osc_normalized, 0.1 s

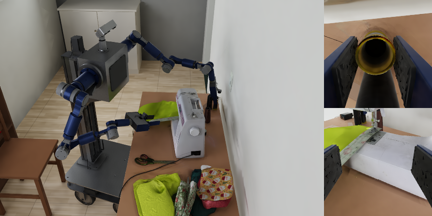R 351 -66 182, 59 75 -29, 79 -62 1, 62. L 639 444 69, 21 5 -98, 21 -98 -1, 30. Camera 907 -1476 1309, -28 78 -56, 94 34 0

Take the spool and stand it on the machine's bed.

[0.000, 0.000, 0.000, 0.000, 0.000, 0.000, -0.45, 0.015, -0.001, 0.162, -0.002, -0.011, -0.001, 0.75]
